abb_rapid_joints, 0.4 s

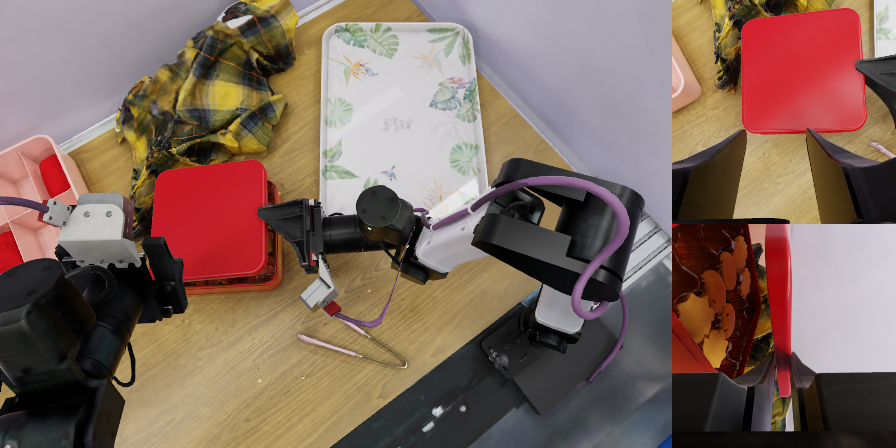R joints 30 110 33 71 -29 -93, 379 -31 124, 52 85 -10, 5 8 100, 13. L joints -24 83 71 -24 7 4, 374 120 224, 68 -43 -59, -53 -85 0, 56. Camera 150 -5 752, 24 -16 -96, -58 -82 -1
T_ROB_R: MoveAbsJ [29.7,110.2,33.1,71.2,-28.7,-93.3], vmax, fine, tool0;
T_ROB_R: g_MoveTo 13.2;
T_ROB_L: MoveAbsJ [-24.4,83.1,71.0,-23.8,6.8,4.4], vmax, fine, tool0;
T_ROB_L: g_MoveTo 55.9;

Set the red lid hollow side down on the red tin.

T_ROB_R: MoveAbsJ [30.5,114.5,31.5,77.0,-27.6,-93.1], vmax, fine, tool0;
T_ROB_R: g_MoveTo 0.0;
T_ROB_L: MoveAbsJ [-24.4,83.1,70.9,-23.8,6.8,4.4], vmax, fine, tool0;
T_ROB_L: g_MoveTo 56.0;
